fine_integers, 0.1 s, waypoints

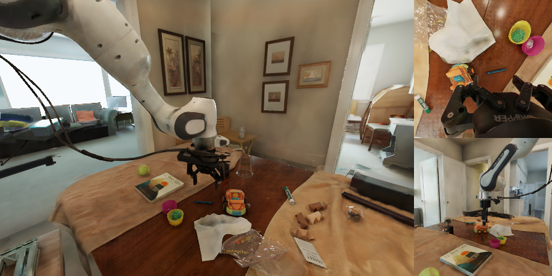R 601 -22 100, 1 0 -100, -46 89 0, 88. Camera 232 -455 476, 63 72 -29, 75 -66 -1
60062,-2242,9986,-7411,30424,-28,8809

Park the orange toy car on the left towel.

66809,-8197,9986,-11440,29241,35,8818
